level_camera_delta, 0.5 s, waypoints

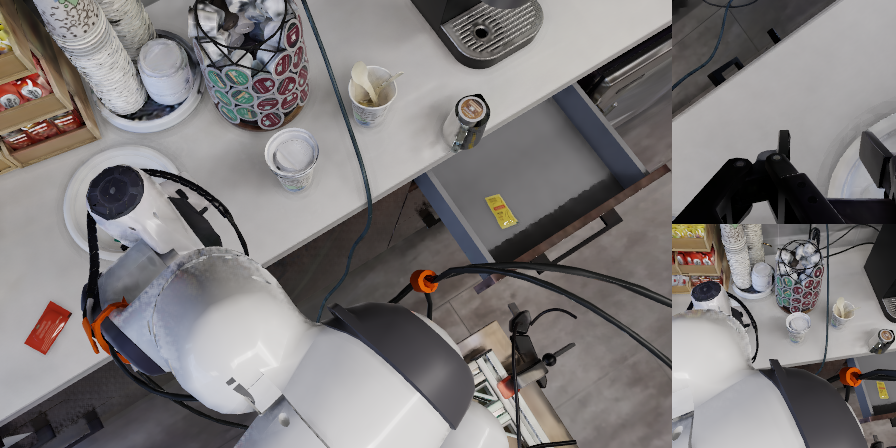R -265 988 222, -3 100 2, -100 -3 6, 55. Camera 1086, 0 96 26, 100 0 0

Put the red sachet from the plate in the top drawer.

R379501565498517496500
